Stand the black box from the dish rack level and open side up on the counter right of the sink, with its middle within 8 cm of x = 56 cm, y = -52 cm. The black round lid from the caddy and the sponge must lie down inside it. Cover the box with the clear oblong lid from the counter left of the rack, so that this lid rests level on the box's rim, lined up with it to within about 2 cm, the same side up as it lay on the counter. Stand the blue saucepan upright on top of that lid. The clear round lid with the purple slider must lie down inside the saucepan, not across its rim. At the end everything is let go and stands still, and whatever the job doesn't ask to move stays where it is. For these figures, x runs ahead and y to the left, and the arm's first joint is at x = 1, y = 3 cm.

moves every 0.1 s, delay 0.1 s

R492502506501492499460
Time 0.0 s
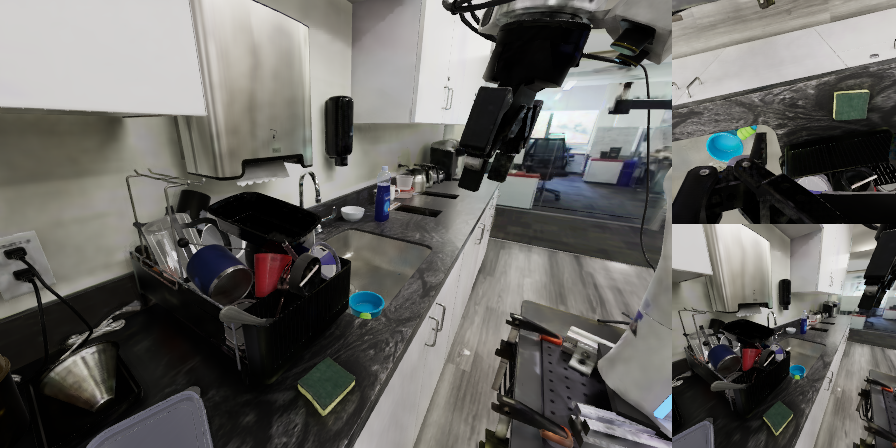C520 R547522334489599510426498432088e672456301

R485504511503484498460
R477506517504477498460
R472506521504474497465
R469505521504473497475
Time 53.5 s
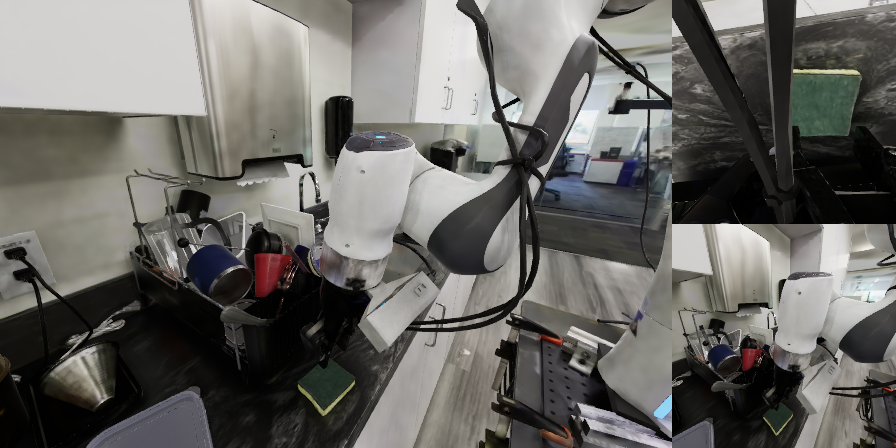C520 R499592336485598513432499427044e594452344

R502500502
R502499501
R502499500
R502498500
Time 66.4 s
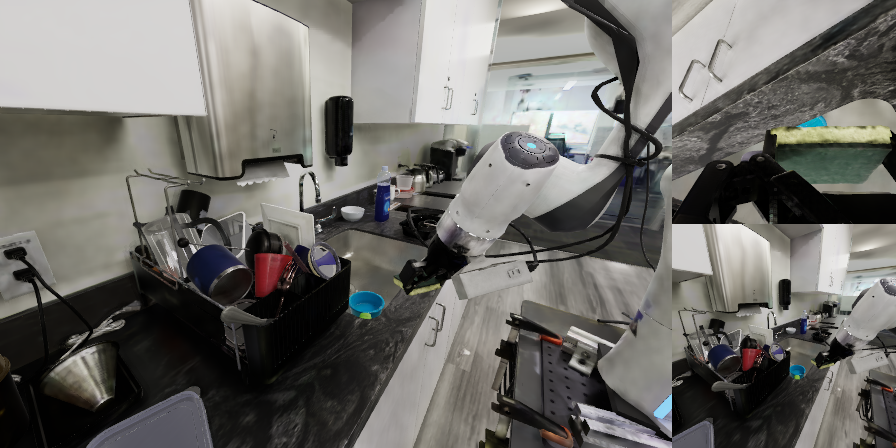C520 R547586376485588544406500467075e626440334

hold
hold
R498500504500501500490e497500502
R493498517500504500490e491501506
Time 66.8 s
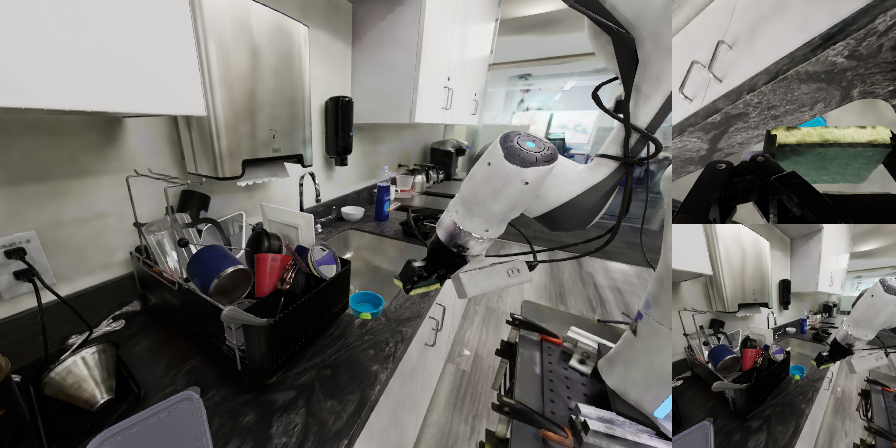C520 R547586376485588544405500468075e626440334

R485496538501509500490e482503512
R477493565502515500490e471505520
R473493592502520500490e458509531
R475497617502525498490e448515542
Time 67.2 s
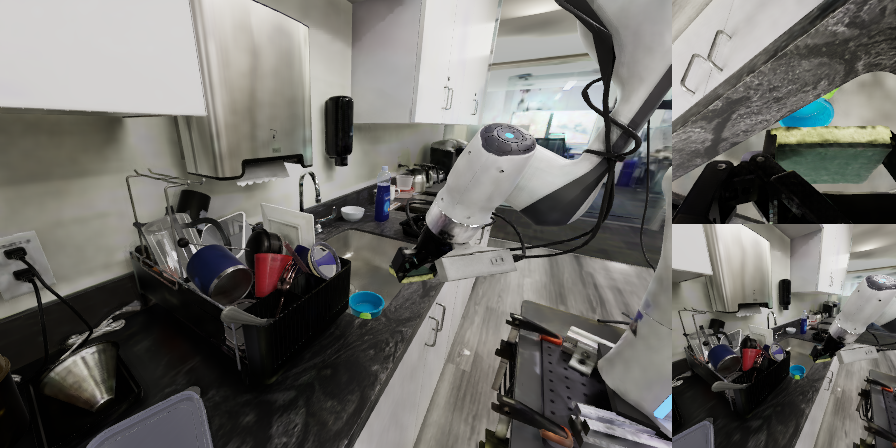C520 R544583386487588545403498477075e625441336

R482502636502529497490e440521552
R487508603502521496490e449519543
R495513611502522496490e449525550
R507516621501525496490e451531556
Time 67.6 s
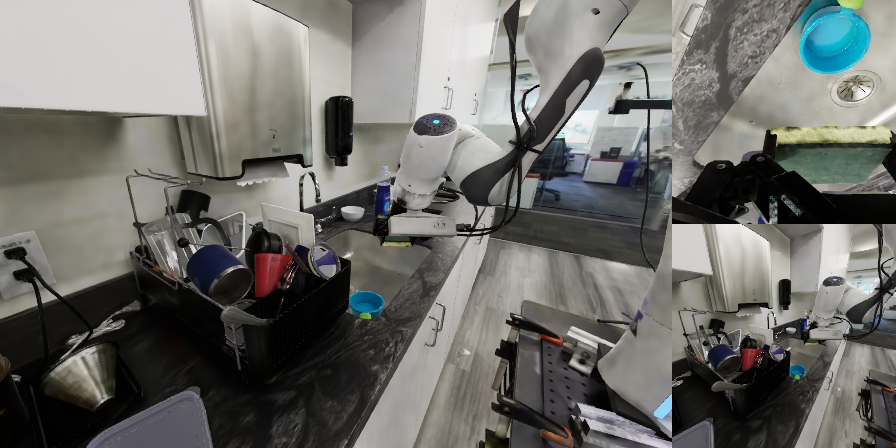C520 R542579420498588548400497502075e615444346

R523515644501530496490e453539565
R518514612501522496490e463534553
R529519615501522495490e466540558
R539523613500524496490e470546560
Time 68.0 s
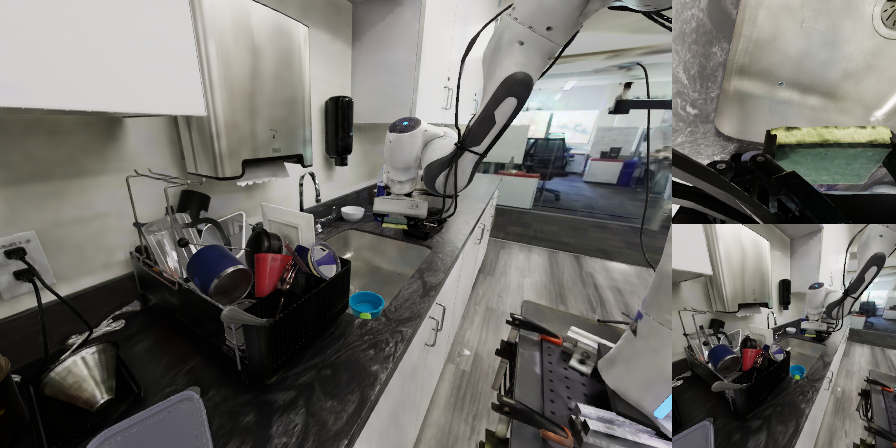C520 R550579456511588547404497528075e606451361

R553523621499526496490e475553565
R539520592499519496490e480544551
R544523587499517496490e485547551
R545525578499517497490e488549548
